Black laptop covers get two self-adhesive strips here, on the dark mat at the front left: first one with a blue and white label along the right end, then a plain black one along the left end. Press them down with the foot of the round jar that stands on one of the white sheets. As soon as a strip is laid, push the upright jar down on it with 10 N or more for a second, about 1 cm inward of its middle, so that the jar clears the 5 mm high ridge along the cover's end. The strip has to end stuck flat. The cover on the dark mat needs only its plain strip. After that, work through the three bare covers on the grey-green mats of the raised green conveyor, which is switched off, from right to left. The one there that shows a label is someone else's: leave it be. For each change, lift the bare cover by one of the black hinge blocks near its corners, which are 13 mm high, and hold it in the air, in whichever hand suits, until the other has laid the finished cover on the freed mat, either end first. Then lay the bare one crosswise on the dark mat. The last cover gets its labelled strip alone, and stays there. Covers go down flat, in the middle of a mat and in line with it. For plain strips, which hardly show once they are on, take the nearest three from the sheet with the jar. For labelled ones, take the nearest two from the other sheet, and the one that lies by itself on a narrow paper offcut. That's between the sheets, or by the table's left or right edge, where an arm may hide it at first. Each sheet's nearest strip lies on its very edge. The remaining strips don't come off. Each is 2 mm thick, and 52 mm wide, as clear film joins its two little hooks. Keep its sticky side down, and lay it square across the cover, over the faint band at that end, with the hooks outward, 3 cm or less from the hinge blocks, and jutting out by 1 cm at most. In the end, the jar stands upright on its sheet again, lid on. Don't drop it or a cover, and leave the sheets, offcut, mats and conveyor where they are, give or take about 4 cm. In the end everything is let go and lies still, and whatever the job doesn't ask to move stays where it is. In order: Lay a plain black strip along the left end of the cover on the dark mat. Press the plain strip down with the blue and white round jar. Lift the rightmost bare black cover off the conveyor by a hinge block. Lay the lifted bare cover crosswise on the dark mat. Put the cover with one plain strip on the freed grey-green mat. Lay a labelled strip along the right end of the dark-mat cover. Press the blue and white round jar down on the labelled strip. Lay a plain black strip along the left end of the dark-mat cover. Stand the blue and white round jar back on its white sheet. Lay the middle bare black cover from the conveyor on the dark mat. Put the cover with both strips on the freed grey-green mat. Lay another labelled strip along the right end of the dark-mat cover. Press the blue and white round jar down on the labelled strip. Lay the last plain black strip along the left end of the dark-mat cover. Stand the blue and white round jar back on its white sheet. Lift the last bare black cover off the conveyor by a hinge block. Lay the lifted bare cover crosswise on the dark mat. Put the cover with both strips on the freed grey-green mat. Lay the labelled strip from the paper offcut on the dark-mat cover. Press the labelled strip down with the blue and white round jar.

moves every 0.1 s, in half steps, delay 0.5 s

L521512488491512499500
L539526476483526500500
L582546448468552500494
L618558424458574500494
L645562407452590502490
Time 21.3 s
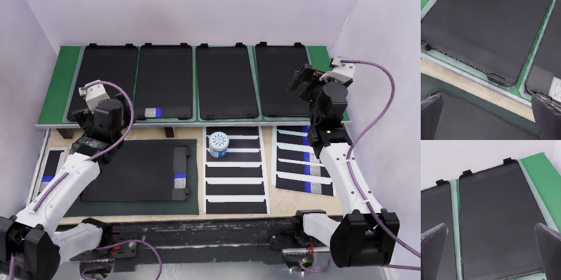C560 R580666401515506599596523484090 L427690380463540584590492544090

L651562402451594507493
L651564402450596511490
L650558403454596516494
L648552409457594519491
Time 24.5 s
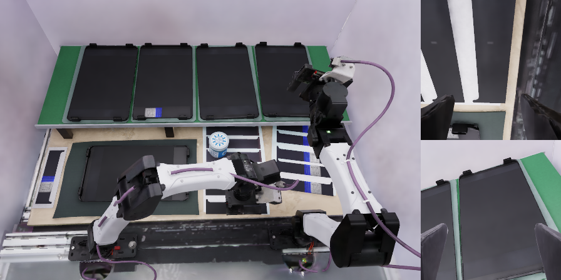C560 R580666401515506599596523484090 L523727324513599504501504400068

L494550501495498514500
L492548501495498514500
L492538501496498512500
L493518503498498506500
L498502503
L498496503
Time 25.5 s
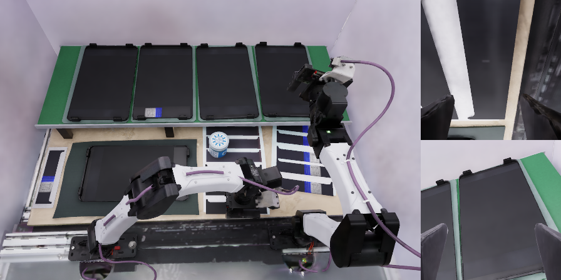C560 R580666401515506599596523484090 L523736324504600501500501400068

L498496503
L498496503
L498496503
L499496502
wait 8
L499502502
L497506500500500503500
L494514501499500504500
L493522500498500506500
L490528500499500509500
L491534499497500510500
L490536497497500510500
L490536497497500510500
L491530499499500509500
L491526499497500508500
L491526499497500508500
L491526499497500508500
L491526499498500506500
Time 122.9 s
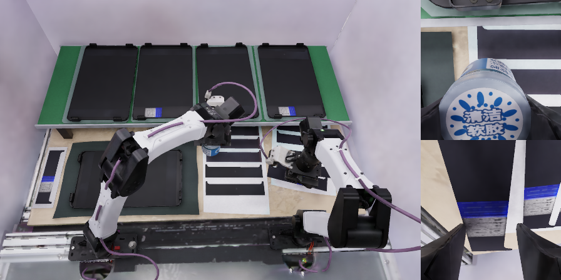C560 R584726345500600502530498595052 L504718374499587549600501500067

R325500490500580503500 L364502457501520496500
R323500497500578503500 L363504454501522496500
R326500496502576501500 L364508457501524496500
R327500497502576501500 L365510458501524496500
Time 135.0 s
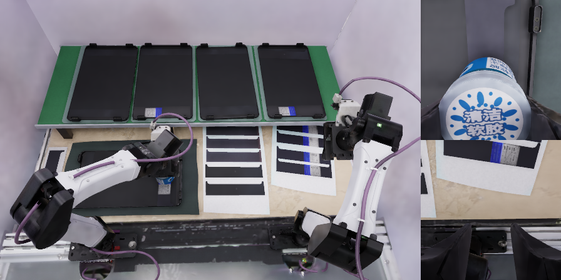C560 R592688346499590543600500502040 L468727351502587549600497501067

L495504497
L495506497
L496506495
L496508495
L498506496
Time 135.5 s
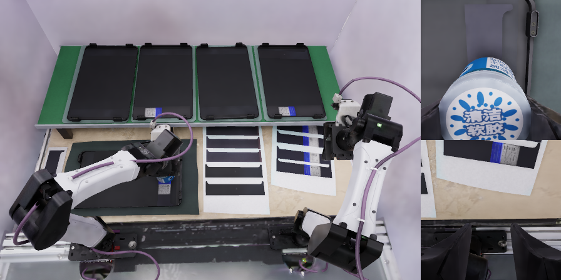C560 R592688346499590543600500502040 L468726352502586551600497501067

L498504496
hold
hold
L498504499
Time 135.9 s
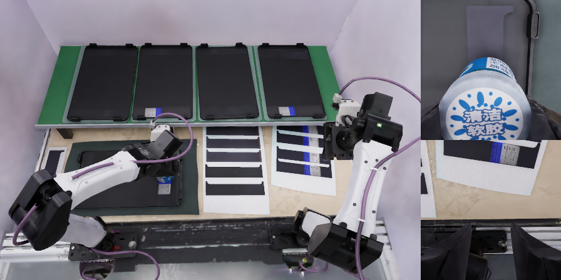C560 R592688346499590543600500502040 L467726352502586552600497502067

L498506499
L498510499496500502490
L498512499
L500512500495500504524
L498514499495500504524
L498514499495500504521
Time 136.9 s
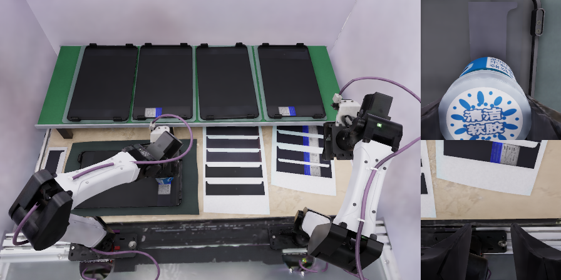C560 R592688346499590543600500502040 L467727351501586551600498502079

L498506486494500505500
L497492476495500504500
L496482468495500504500
L492466460495500504500
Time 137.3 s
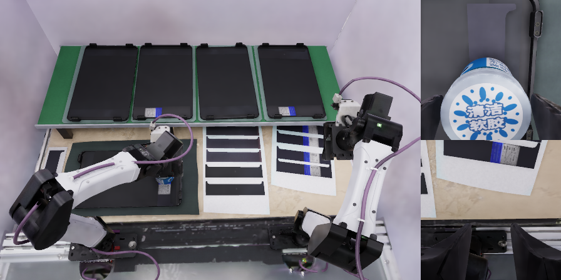C560 R592688346499590543600500502040 L467727352501586552600497502090

L491450457
L493430455
L495416455
L509418453488520506500
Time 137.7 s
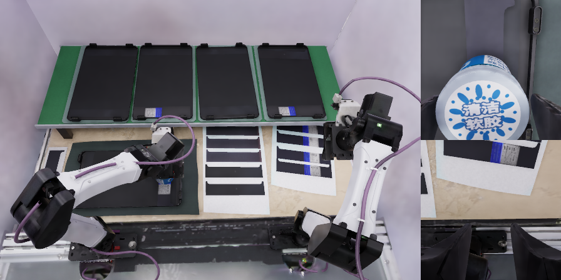C560 R592688346499590543600500502040 L468728350501586551600498501090

L519430450480540510500
L552456458474574516489
L584478462467604518489
L607506471465620524484
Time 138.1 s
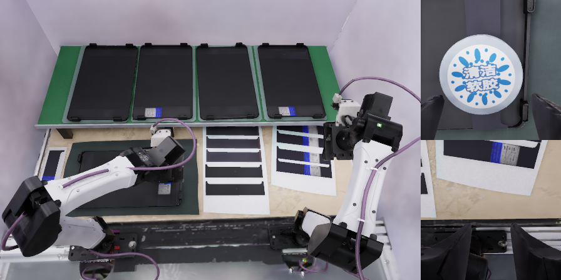C560 R592688346499590543600500502040 L469721345502586551600498500090

L615520476467626526491
L613534480469626527491
L610544483470624528500
L608554486475624531500
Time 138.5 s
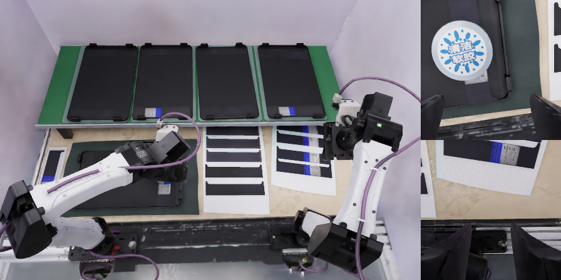C560 R592688346499590543600500502040 L475709341510587547598498483083

L604560486476622534500
L604566486481610530500
L601570489485598528500
L577564489487574522500
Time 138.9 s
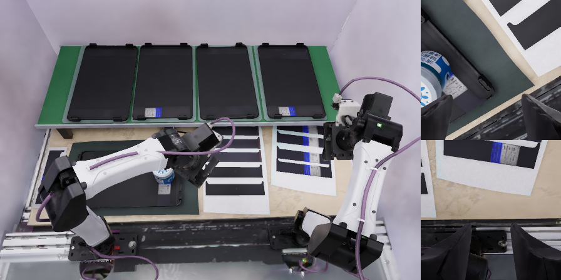C560 R592688346499590543600500502040 L493713341519594527575504434070

L555554488487554518500
L520528485487534511500
L502508487488520506500
L493498485489512505500
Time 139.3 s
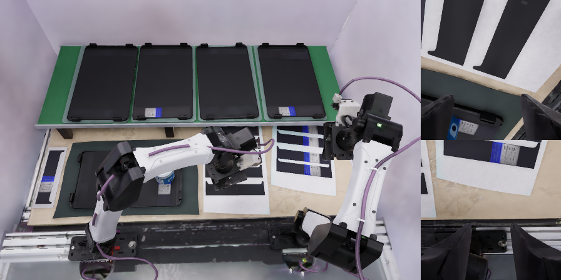C560 R592688346499590543600500502040 L515725342513599511525507403069

L493496485489508505500
L493496485489508505500
L493496485488506503500
L495500487490506503500
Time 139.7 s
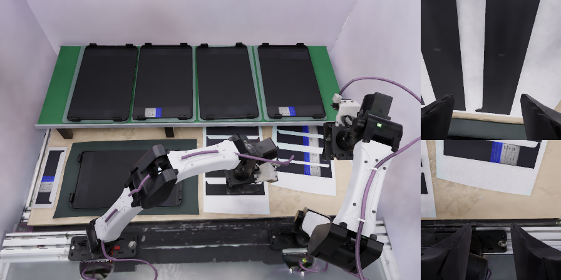C560 R592688346499590543600500502040 L523732342509599508506507400069

L495504489492504504500
L495506494495502504500
L497506498
hold
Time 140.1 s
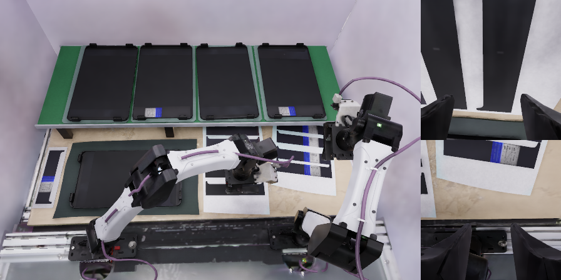C560 R592688346499590543600500502040 L523731342508599507503507400069

hold
hold
hold
L499504502
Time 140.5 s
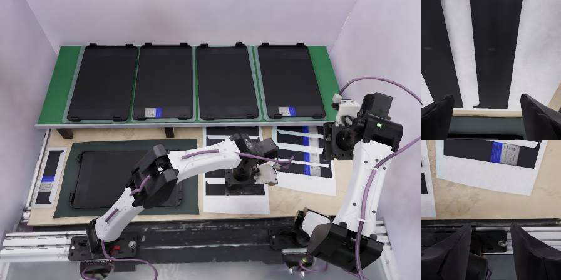C560 R592688346499590543600500502040 L522732340506600502500502400069

L500510500499498502500
L498522499499500504500
L497534498497500508500
L495540497496500509500
L495540497497500508500
L497530498498500506500
L498522499499500504500
L498518499
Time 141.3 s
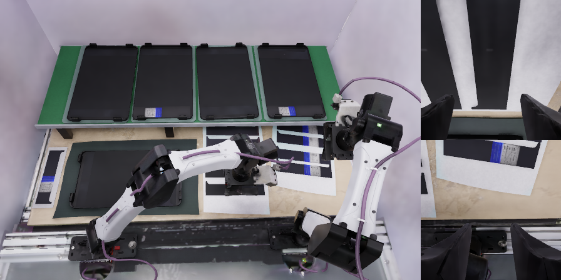C560 R592688346499590543600500502040 L522733340505600502500502400069

L500518500499500504500
L500512500
L500510500
L500510500
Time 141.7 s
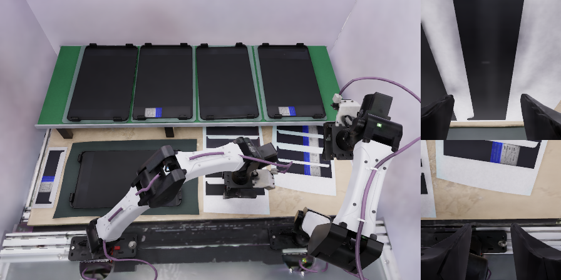C560 R592688346499590543600500502040 L521738340501600500500500400069

L500510500
L502510501500500500495
L500510500500500500495
L501510498
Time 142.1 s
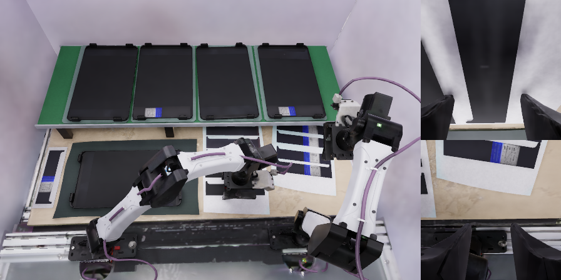C560 R592688346499590543600500502040 L521739339499600499500499400069

L501510498
L501510498
L501510498
L501510498500498500495
L501508498500500500495
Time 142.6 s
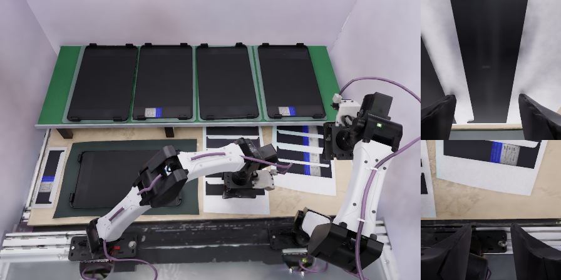C560 R592688346499590543600500502040 L521739340499600499500499400065

L501510498500500500495
L500510497
L501510498
L500510497
L501510498498500499495
L500510497498500499495
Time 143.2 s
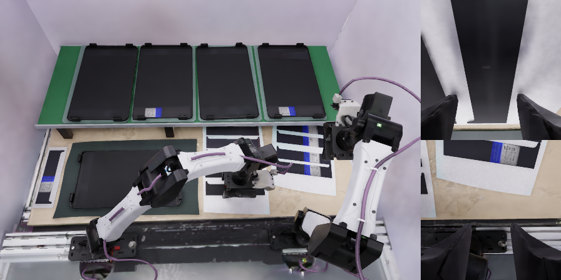C560 R592688346499590543600500502040 L521739340499600500500500400061

L500510497500500500495
L500510497500498500490
L500508497500500500495
L500508497499500502490
L498506499500500500490
L500502500500500500495
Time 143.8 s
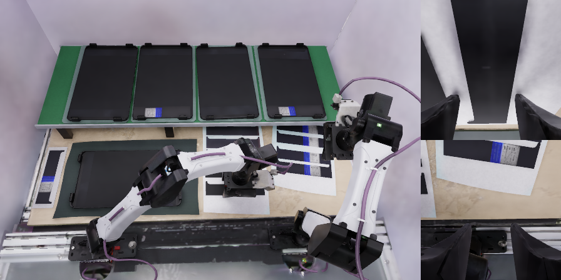C560 R592688346499590543600500502040 L521739340499600499500499400057

L502494501501498498490
L503486502502498497495
L505478503502498494495
L508468503504500491495
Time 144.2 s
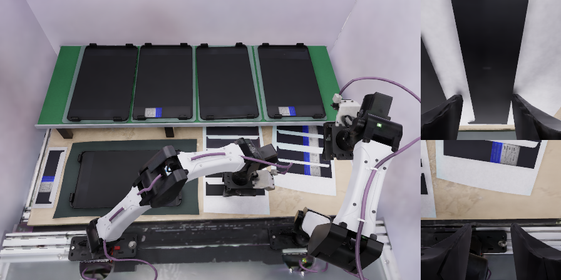C560 R592688346499590543600500502040 L521739340500600499500499400051

L508464503504500491505
L509460504505500489500
L509462504504498491500
L509462504504498491500
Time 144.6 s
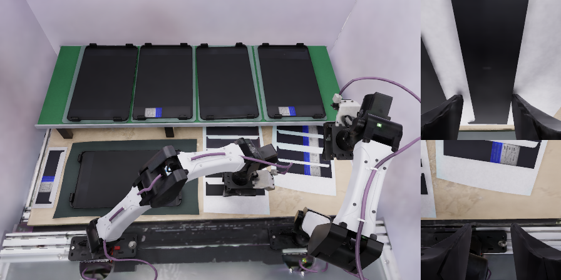C560 R592688346499590543600500502040 L521739340500600499500499400050

L509462504504498491500
L509460504504500491500
L509460504504500491500
L509462504504500491500
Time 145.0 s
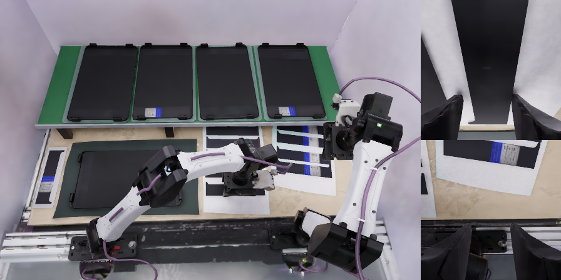C560 R592688346499590543600500502040 L521739340501600500500500400050

L507462505503500492500
L503466502503500495500
L497476500
L496488499
L493498500
L493500500
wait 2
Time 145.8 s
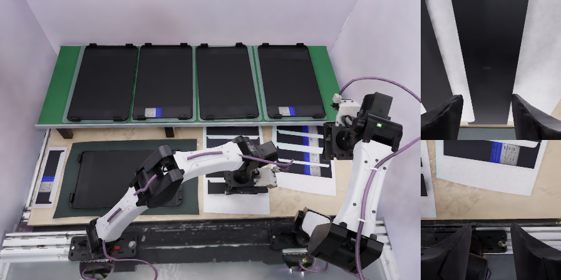C560 R592688346499590543600500502040 L523736340505600501500501400050

hold
L502502504
L500504503
L500506503
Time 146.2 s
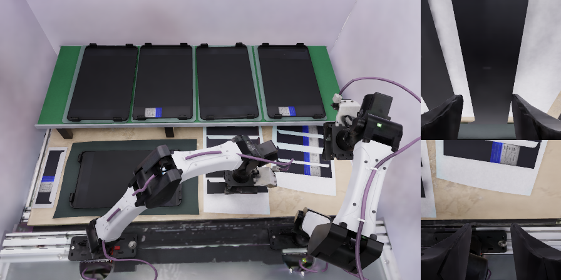C560 R592688346499590543600500502040 L522734340504600501500501400050

L500506500
L500506500
L498496499499498502500
L494484498498498503500
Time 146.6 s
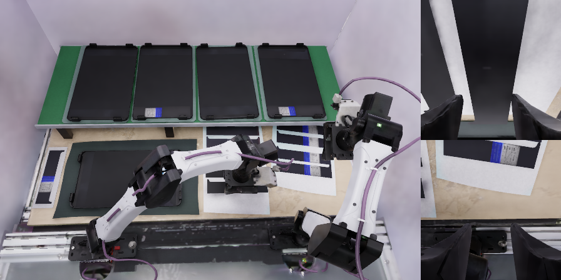C560 R592688346499590543600500502040 L522734340505600501500501400050

L466460493494486508500
L437440489493476513500
L389424487492454511500
L358402489495438507500
L328394493498428503500
L324396499500424500500
L323426497500426500500
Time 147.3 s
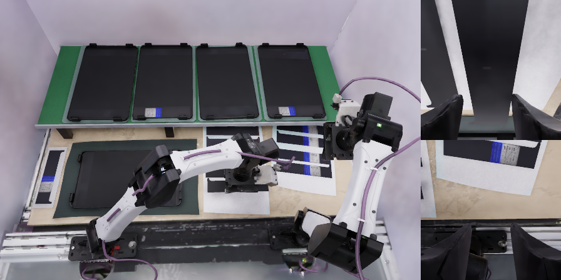C560 R592688346499590543600500502040 L521731340503600501501501400050

L323454494496426502500
L315484491495428504500
L315498491495428504500
L314510492496430502500
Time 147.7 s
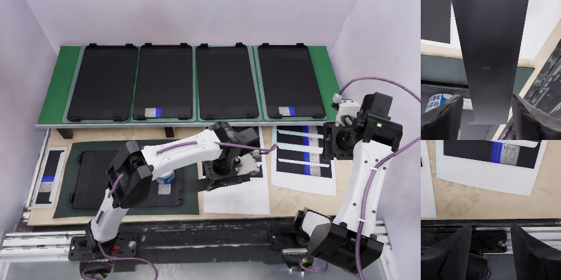C560 R592688346499590543600500502040 L499715338502600500531500405050

L317514497499432502500
L324530509500434500500
L328546520503436500500
L333568524503442500500
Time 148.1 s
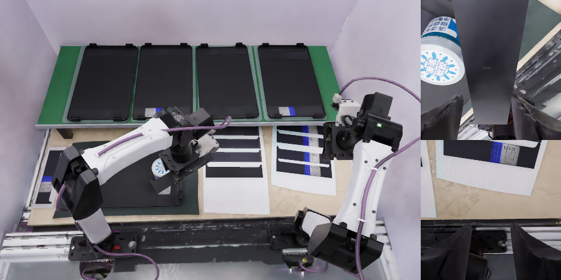C560 R592688346499590543600500502040 L471708339502600501563500422050

L335582525504446501500
L344586504502448501500
L353584486500448500500
L388570474497460498500
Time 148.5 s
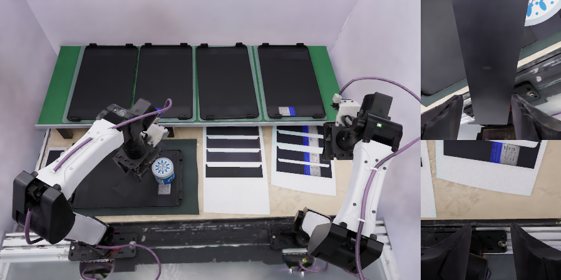C560 R592688346499590543600500502040 L442709340501600503589500453050

L419560469494468498500
L460542481495486497500
L485530490
L497524493
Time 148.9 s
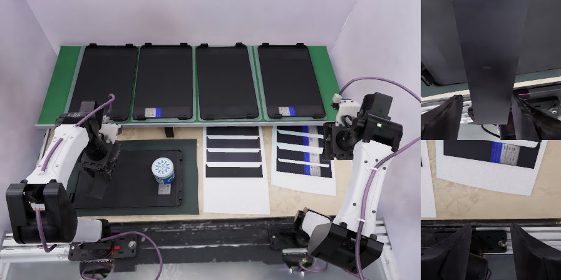C560 R592688346499590543600500502040 L416719340500600503599501488050

L501522491
L503520490
L503520490495502497500
L503518490
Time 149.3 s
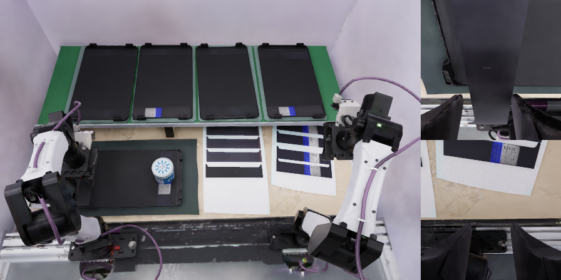C560 R592688346499590543600500502040 L406724338499600502600501502050

L502512494
L500504497
hold
hold
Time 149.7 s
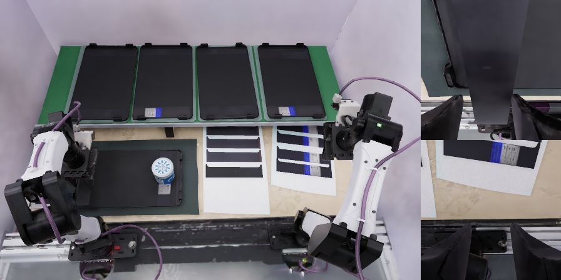C560 R592688346499590543600500502040 L406725337499600501600501501050

hold
hold
L500504503
L498506506
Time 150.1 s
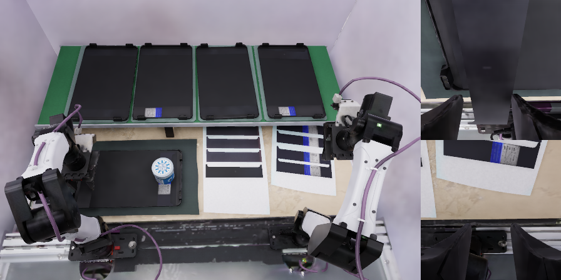C560 R592688346499590543600500502040 L406727337500600500600500501050

L493516513
L492522519500498500500
L488528523
L487530525
L489530522
L492530519
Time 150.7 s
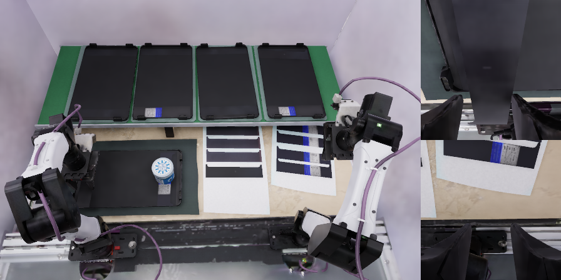C560 R592688346499590543600500502040 L406727337500600500600500501051

L495530511
L497528508
L497526505
L498522506
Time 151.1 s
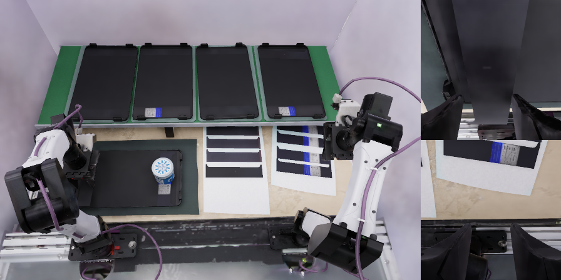C560 R592688346499590543600500502040 L404732340501600499600499501051

L498516506
L497512505
L498508503
L498508503
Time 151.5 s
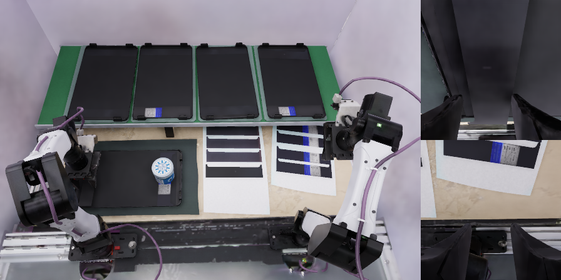C560 R592688346499590543600500502040 L404736341501600499600499501051

L498508503
L498508503
L498506503
L498506503
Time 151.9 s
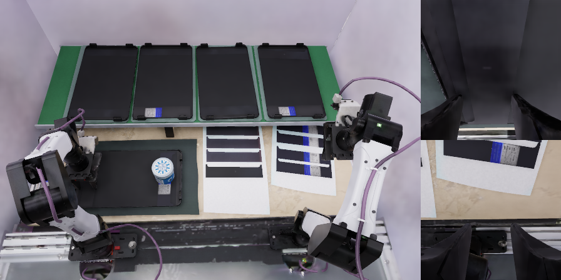C560 R592688346499590543600500502040 L404738341501600500600499502051

L498506503
L498506503
L498506503
L498506503
L498506503
L498506503
L498506503
L498504503502498501506
L499502504
L500502503502498501514
L500500503502498501511
L500498503500498500508
L508496503
L508490503
L506484502
L506466502
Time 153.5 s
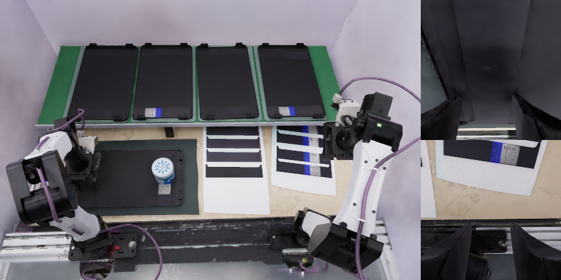C560 R592688346499590543600500502040 L403738341500600500600500502057

L506448502
L514420500
L518398498501496498500
L552388503510486500509
L586390507517478500509
L628404510526476501519
L652414515534474500513
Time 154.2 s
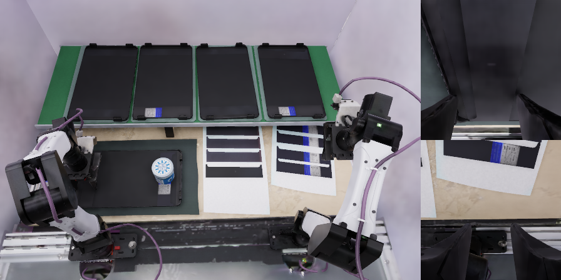C560 R592688346499590543600500502040 L403735341501600499600499502061

L658422510542474503518
L656428498545472503509
L654440494548474502507
L654452497550474499500
